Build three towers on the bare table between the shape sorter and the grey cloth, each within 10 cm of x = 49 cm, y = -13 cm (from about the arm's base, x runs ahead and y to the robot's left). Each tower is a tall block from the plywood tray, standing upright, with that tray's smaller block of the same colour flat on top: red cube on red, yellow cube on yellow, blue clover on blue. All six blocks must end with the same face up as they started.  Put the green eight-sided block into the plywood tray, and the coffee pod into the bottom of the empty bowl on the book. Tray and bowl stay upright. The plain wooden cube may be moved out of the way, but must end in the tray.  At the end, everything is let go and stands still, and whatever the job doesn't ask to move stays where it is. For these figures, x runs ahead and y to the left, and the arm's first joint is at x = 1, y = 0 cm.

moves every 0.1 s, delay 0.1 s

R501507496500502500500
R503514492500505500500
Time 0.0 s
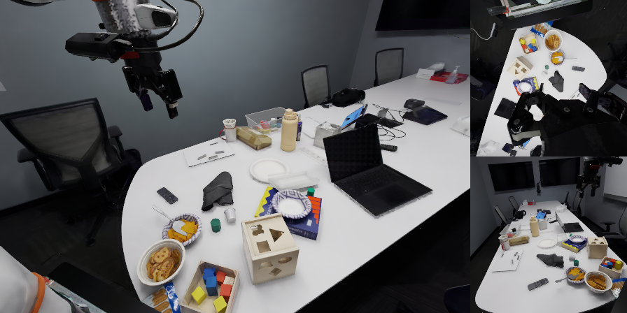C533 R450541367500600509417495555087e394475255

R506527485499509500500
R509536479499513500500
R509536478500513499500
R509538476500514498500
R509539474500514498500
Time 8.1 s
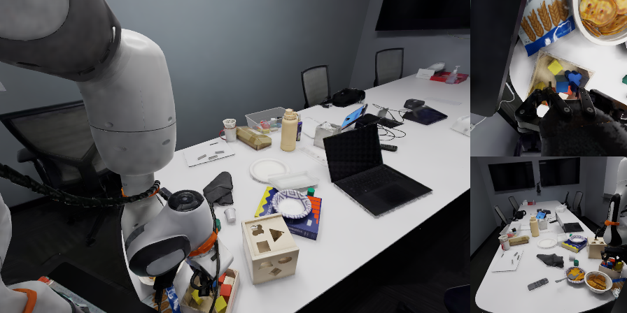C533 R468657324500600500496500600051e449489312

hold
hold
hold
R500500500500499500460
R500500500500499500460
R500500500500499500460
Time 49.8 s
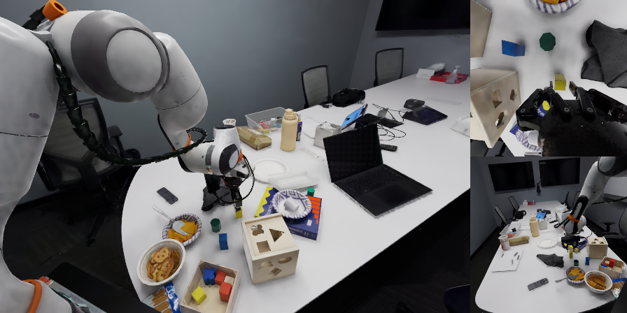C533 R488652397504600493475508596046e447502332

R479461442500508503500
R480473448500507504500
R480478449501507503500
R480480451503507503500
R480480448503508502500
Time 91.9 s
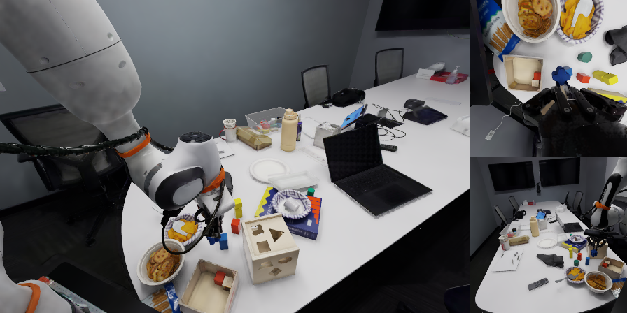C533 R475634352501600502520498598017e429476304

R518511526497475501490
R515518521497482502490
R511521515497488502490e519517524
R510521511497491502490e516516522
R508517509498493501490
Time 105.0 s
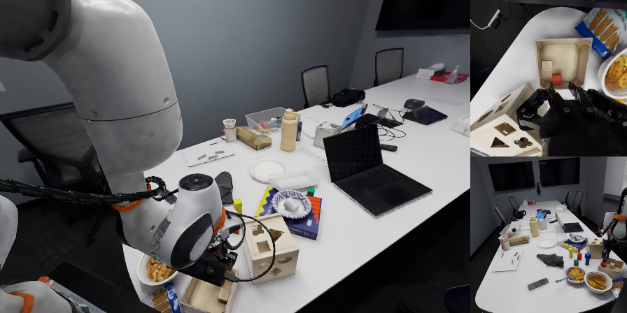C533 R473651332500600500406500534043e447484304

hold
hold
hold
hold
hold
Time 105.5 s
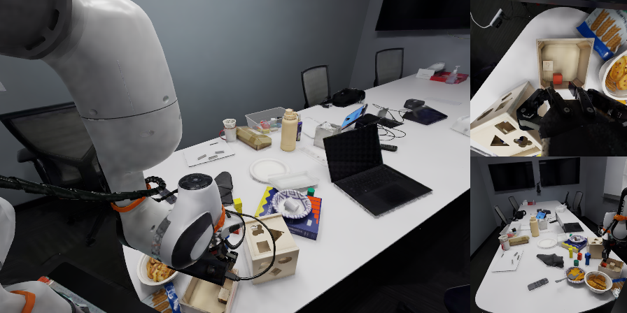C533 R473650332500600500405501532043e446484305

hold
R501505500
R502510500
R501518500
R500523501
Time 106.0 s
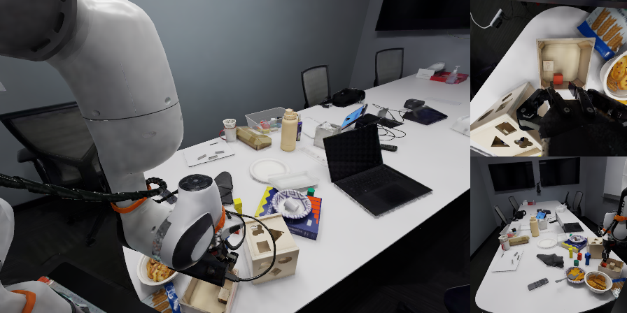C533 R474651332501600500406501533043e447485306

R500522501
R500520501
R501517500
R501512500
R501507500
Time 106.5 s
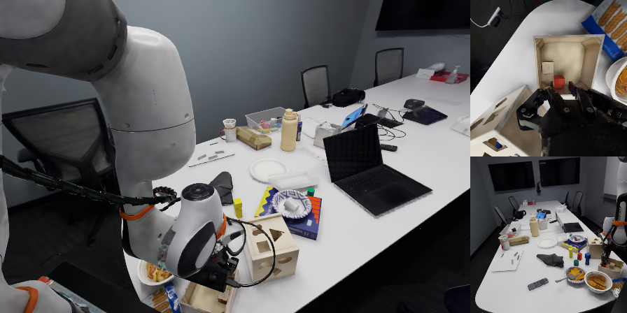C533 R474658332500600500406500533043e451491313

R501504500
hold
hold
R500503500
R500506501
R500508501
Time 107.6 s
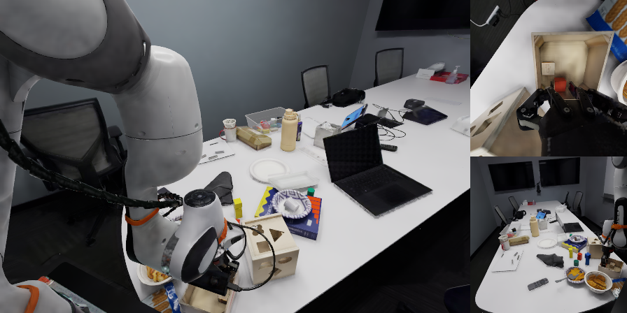C533 R474662332500600500405500532043e453495317

R501502500
hold
R500501500500500500460
R500501500500500500460
R500501500500500500460
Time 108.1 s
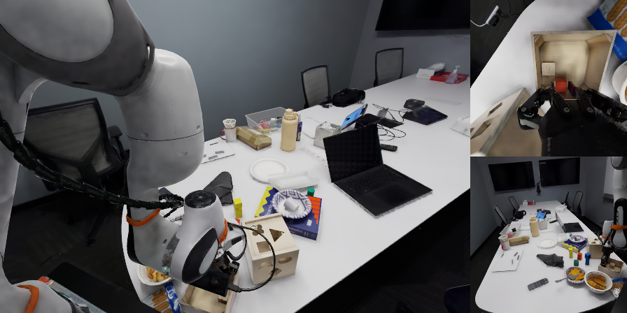C533 R474663332500600500406500533035e454496318

R500500500500500500470
R500500500500499501472
R499500499500499501472
R499500499500499501472
R494495496
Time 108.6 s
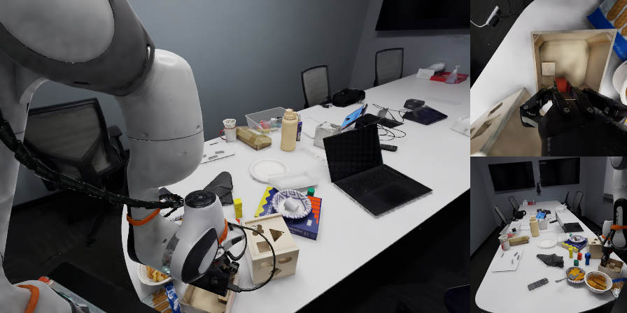C533 R474663332501600500406501533028e454496318

R488490492
R487477492
R486463492
R491452487
R495445479
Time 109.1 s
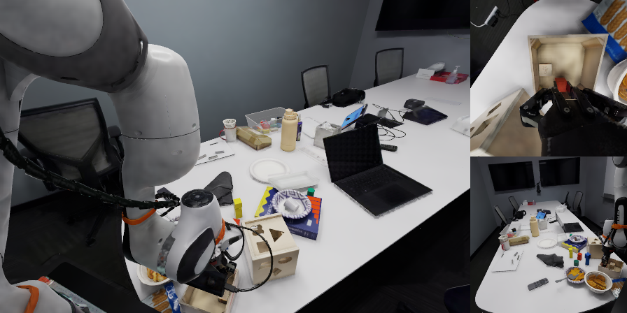C533 R472660331499600500406499533028e452493314

R498441477
R498440477
R500448488
R502456497497499498490
R502469505496506498490
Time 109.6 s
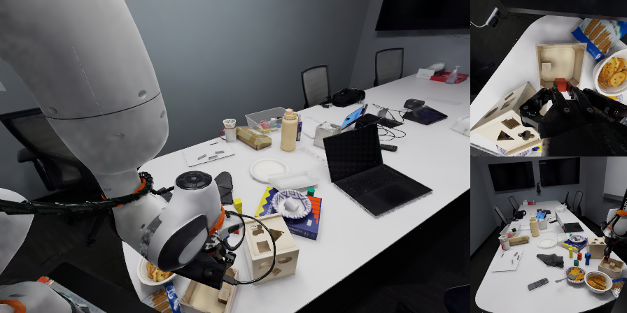C533 R472644330498600503406497534028e443480296

R503479511496512499490
R504485513497519499490
R507488516497525499490
R509489520497528499490
R510489523497529500490
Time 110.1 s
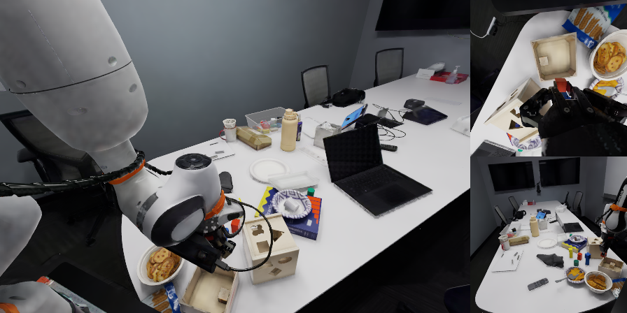C533 R474639336499600503413498550028e436477295

R510490523497529500490
R511490523497529500490
R511491523497530500490
R511492523498530500490
R510494524498530501490
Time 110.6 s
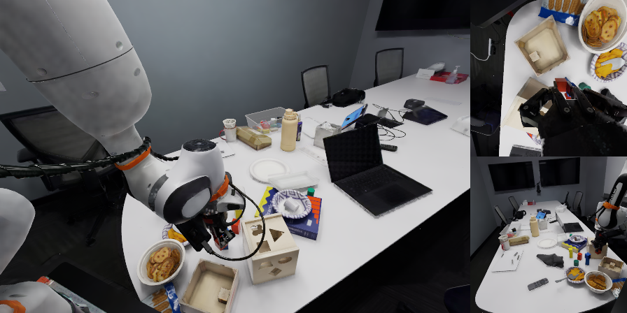C533 R476636346500600502435499576028e435477298

R510495523498530501490
R510495524498530501490
R510495524497530501490
R510495524497530501490
R510495524497530501490
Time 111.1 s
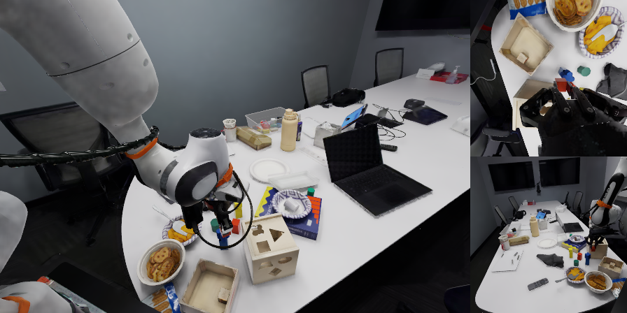C533 R479634355501600502466498594028e435478301

R510496525498530501490
R510497525498530501490
R511500526498530501490
R512503528498530501490
R513512532497529502490
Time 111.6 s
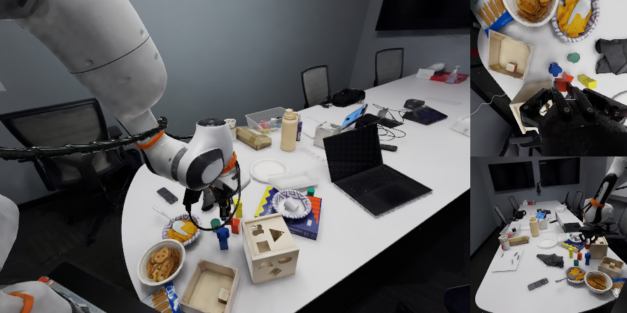C533 R482632366501600502500498600028e437480306

R514518533497527502490
R512519527497522502490
R510524521497515501490
R509524514497510501490
R508523510497506500490
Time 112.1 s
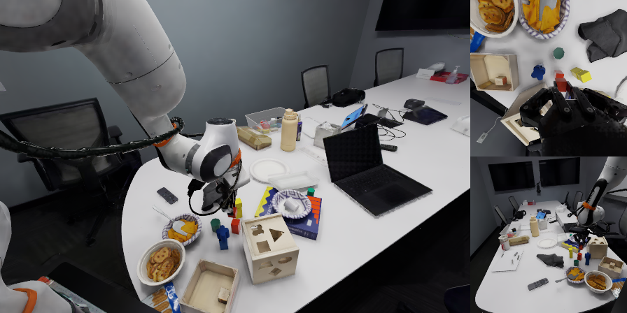C533 R485638377500600502526498597028e442485313

R508520508498504499490
R508517507498503499490
R508512505498503498490
R507510503499502498490
R507509502499502498490
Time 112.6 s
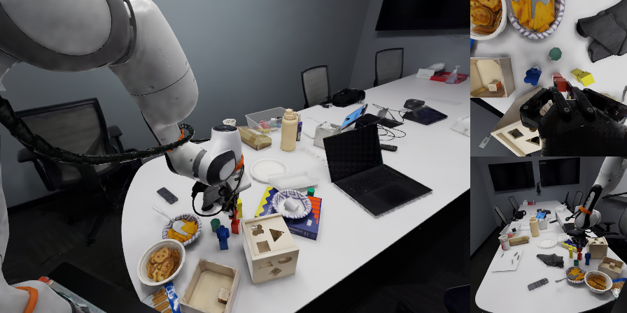C533 R485644380498600501529500596028e446490318

R506509500
R506510500499501498490
R506510499499501497490
R506507500499501497490
R505504499498501497490
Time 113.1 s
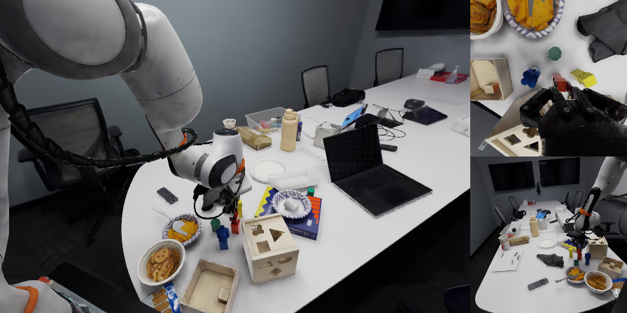C533 R485648380497600501530500595028e448492320

R505502500498501497490
R505500499499501497490
R505500499
R506500498
R504500498
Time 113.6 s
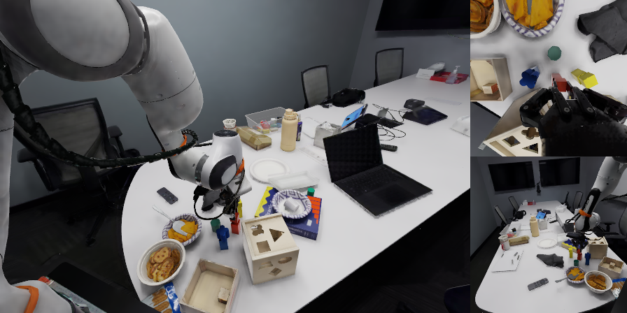C533 R486648380499600501530500595028e448493321

R503500499
hold
hold
hold
hold
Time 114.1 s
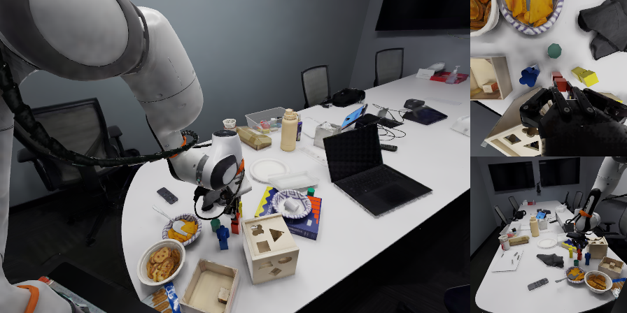C533 R487649380500600500531500595028e448493321

R499502499
R498504499
R498506498
R497508498
R498506498
R498504498
R499502499
R499502499
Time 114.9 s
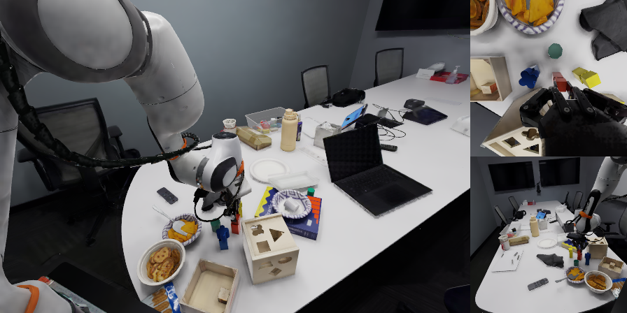C533 R487650379500600500531500595028e448494322

R499502499500500501518
R499502499500500501518
R499502499500500501518
R499501499500500500511
R496494497
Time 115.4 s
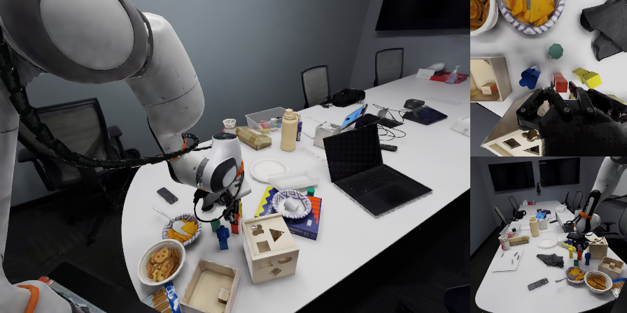C533 R486651379500600500531500595045e448494322

R493488494
R493472490
R493456487
R480455493500503500514
R465460499499506501514
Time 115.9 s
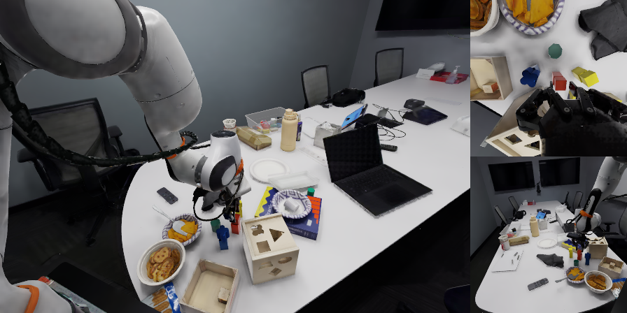C533 R487647379501600501531498595048e447492321

R462472499498506502511
R456489503498507503500
R455501504498507503500
R457507504498507502500
R467506503499506502500
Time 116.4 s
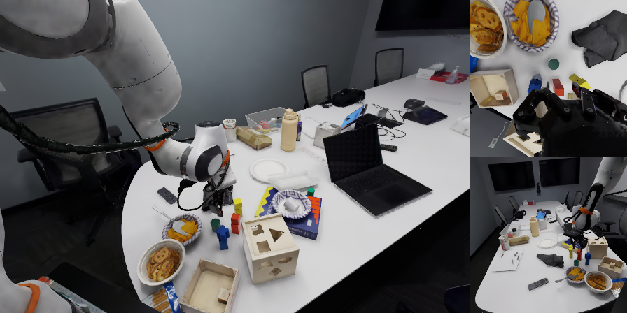C533 R475642382501600501537499593060e440487319

R477511501499504501500
R486514499500503501500
R491517498
R492516498
R493514499
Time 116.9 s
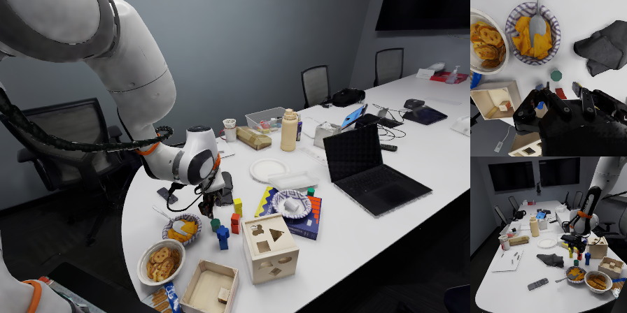C533 R468646383500600500540500592060e439489323

R494510500
R496508500
R498508500
R499508500
R500508501
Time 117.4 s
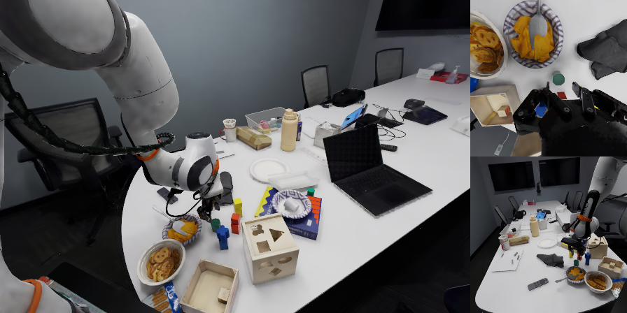C533 R466651382499600500540500591060e440491325

R500506501
R500503502
R500501502
R501499502
R501499502
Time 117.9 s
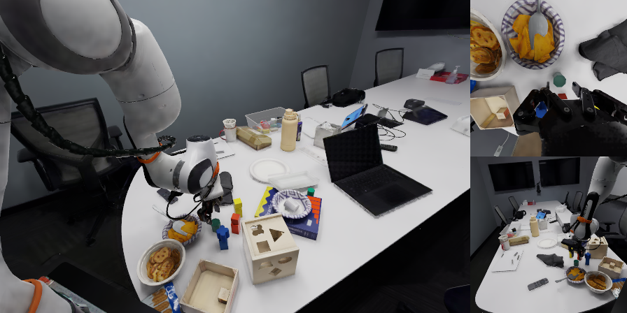C533 R466653382499600500541500591060e440493327

hold
hold
hold
hold
hold
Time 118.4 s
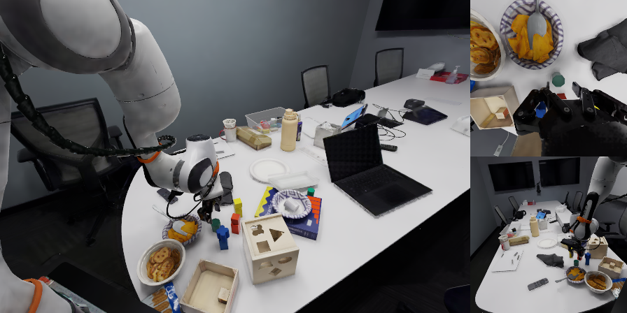C533 R466652383500600500541500591060e440493327

R500507500
R501514501
R500514501
R500517502
R500517502
R501517502
R501515502
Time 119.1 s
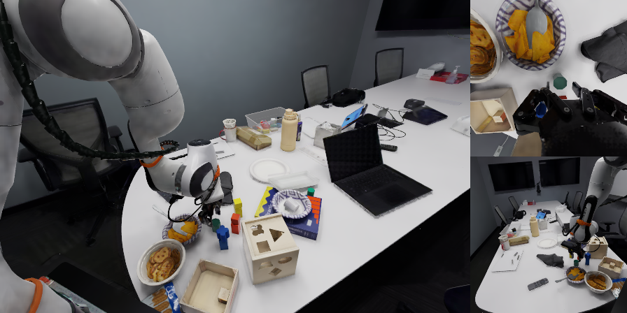C533 R466657383500600499541501591060e441496330

R501512503
R501511502
R500510502
R500511501
R500509501
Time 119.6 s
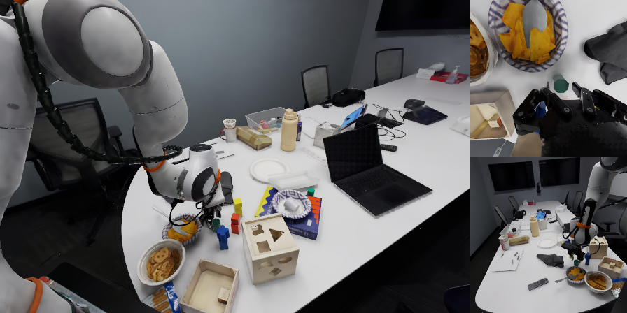C533 R466661383499600499541501591060e443499332

R500506501
R500503501
R500501501
R500501501
R500501501500501499460
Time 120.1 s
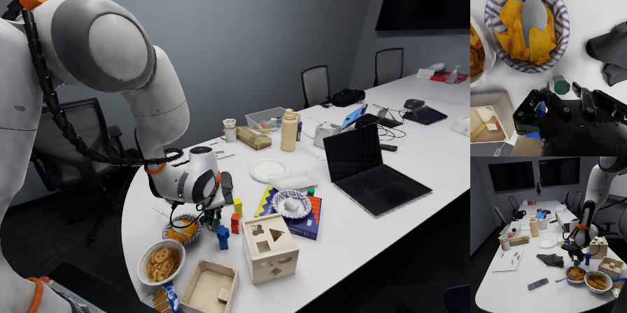C533 R466663383499600499541501591060e443500333

R500501501500501500460
R500501501500501500460
R500500501500500500460
R500500500500500500462
R500500500500500500462
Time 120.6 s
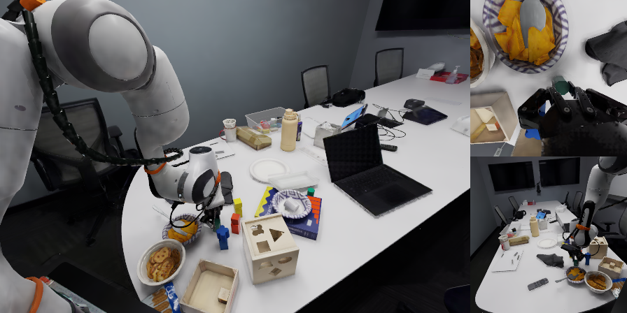C533 R466663383500600500541500591037e443500334

R500500500500500500463
hold
R497493496
R494486493
R492470490
R491454487
R491438487
R492427486
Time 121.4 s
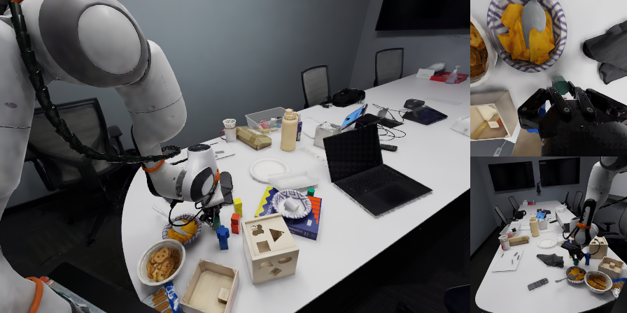C533 R466659383501600501541499591037e441497331

R492422478499499501490
R492420470498498502490
R491436455498494502490
R489452444498492502490
R488467437498490502490
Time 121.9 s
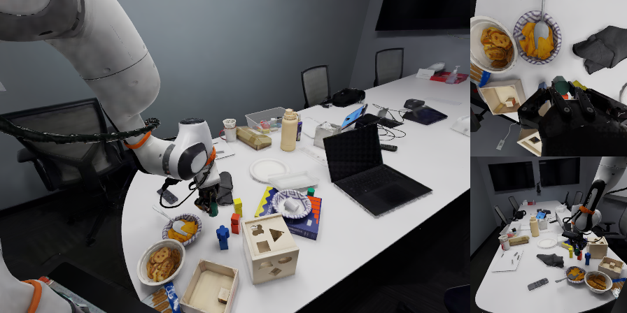C533 R466636379501600501539498592037e433482316

R488479449498492502490
R489481450499492501490
R489480451499491501490
R490478447500490501490
R492481457500492501490
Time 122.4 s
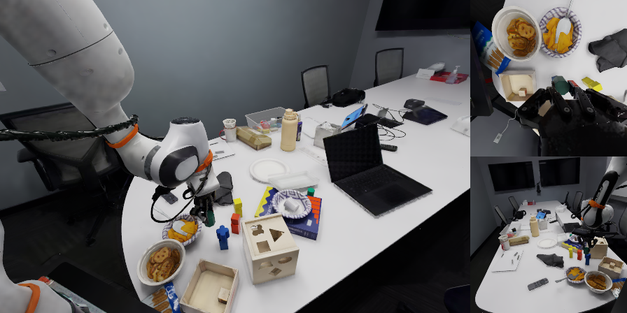C533 R465631363500600500530500595037e426476305

R492480455500492500490
R492479453500491500490
R492478446500490500490
R493481455500493500490
R492486453500493500490
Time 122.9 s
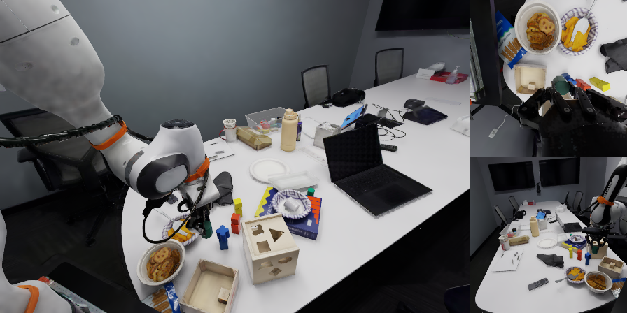C533 R465627350500600500521500598037e418472296

R491491451500492501490
R491496446499491501490
R492508449499493502490
R493520455499494503490
R494528462499495503490
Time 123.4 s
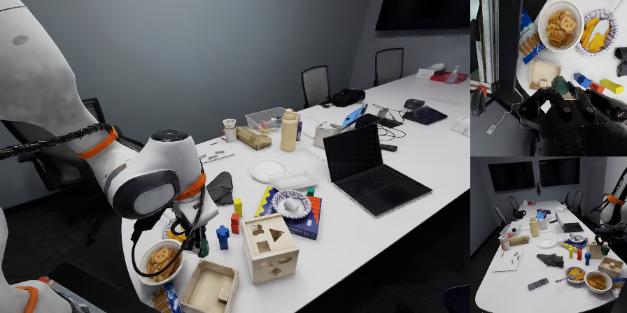C533 R464627334499600499514501599037e414471290

R496524472499496503490
R497526479499497501490
R499525485
R499525488
R499523489
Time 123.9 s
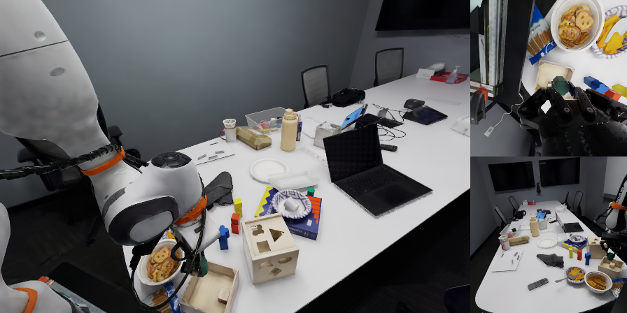C533 R463636327498600498510502599037e422472294

R499520490
R500516492
R501513495501500499490
R501511498
R501511500501500498490
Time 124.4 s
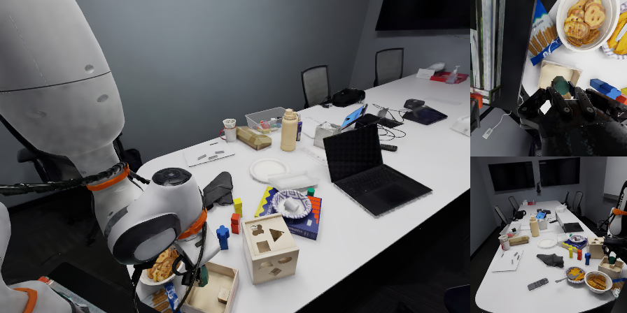C533 R463642324498600498510502599037e431476299

R500511500
R500508500
R500505500
R501503500
hold
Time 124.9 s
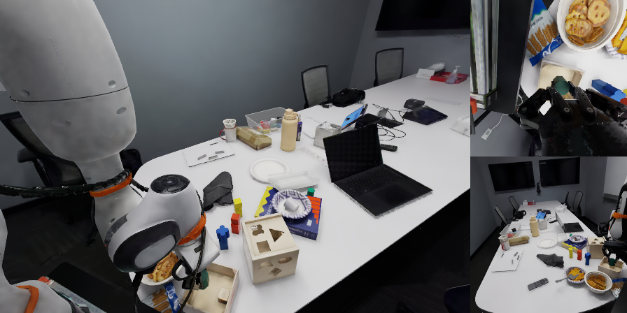C533 R463645323499600499510501599037e435478303

hold
hold
hold
hold
R499508503501500500490
R498517505
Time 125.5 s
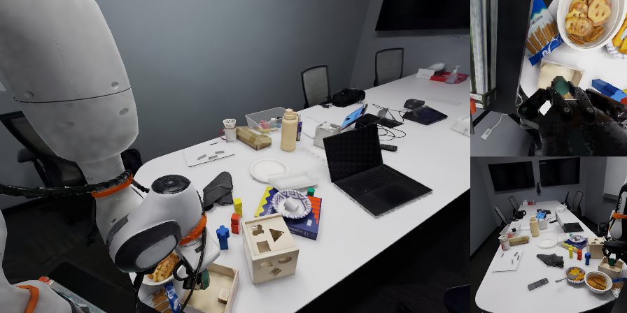C533 R463646324500600499510501600037e436479304

R498532504
R497545503
R498540502
R498536502
R499529502
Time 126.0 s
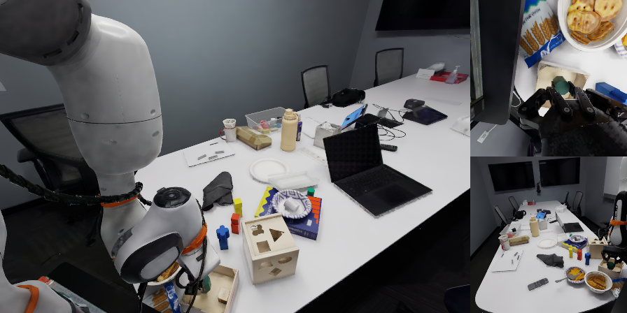C533 R463655324500600500510500600037e445486312

R500522503
R500518503
R499512503
R499507503
R498504503
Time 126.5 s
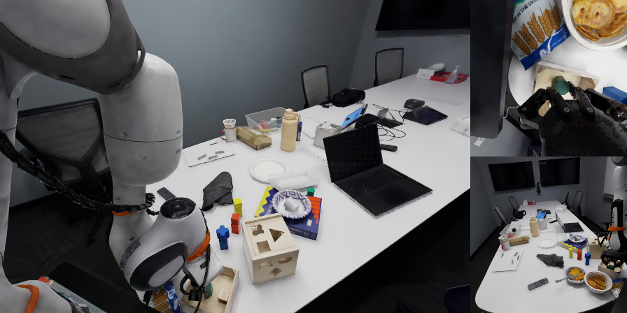C533 R463662324500600500509500600037e451494318

R498502502
R498501502500501500517
R498501502500501500517
R498501502500501500517
R499501501500500500511
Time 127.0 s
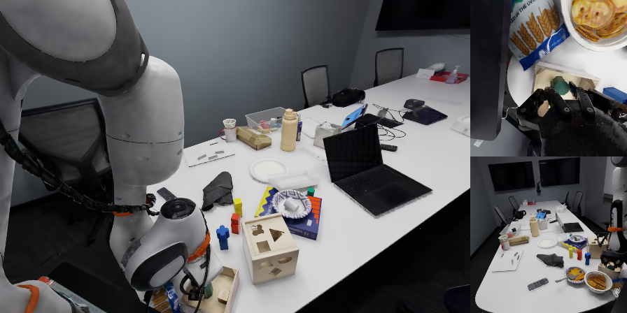C533 R463662325500600500509500600048e451494319

R498493498
R497484496
R497465495
R496446495
R495433493498500503500
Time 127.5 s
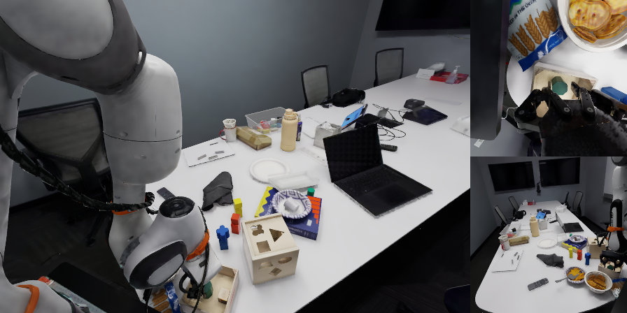C533 R463660325500600500510500599055e449492317

R494425492496500505500
R494433491496499505500
R496444487496499504500
R496463484497498502500
R494478485498498501500
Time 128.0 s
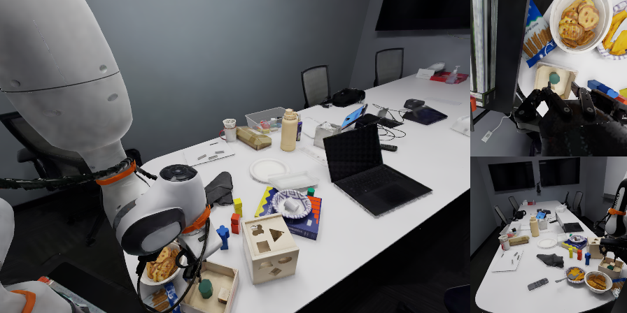C533 R462642327495600497511503599055e432476300

R494488486
R494493487
R496494488
R497494489
R499493491
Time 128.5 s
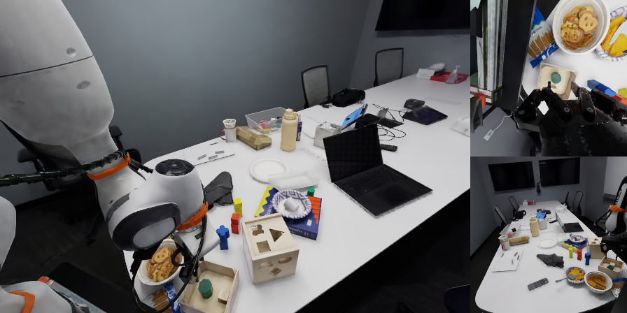C533 R461639325495600497511504599055e426473296

R499494494
R499496497
R499498500
hold
hold
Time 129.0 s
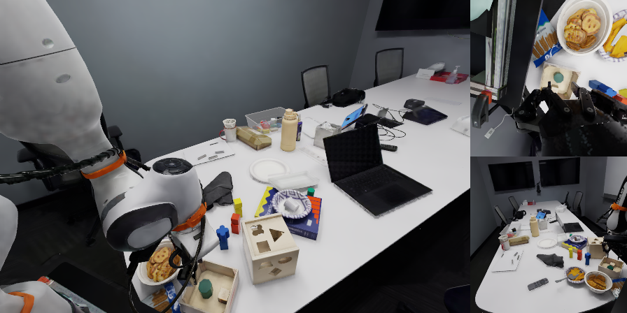C533 R461637323495600496509505599055e423472294

R501502501
R501502501
R501502501
R501502501
R501502501
R501502501
R501502501
R501502501
R501502501
R501501501
R502501501
R502501501
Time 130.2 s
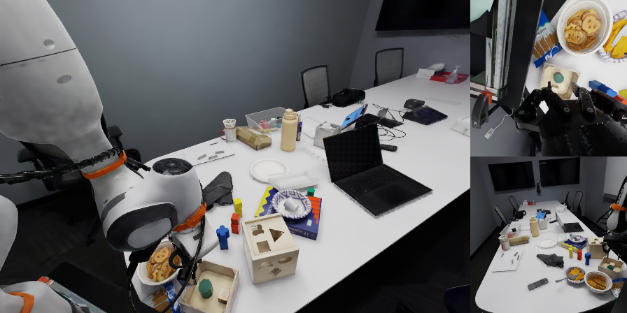C533 R461637323494600496509505599055e423472294

hold
hold
hold
hold
hold
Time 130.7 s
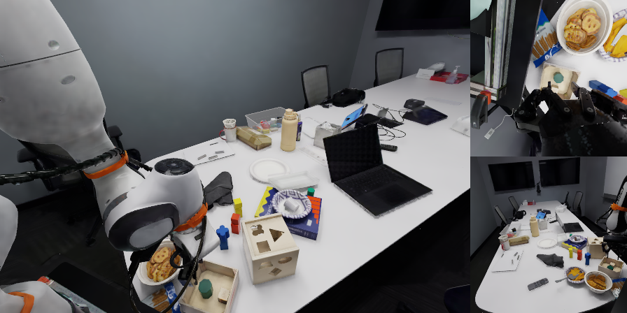C533 R461637323494600496509505599055e424473295

done
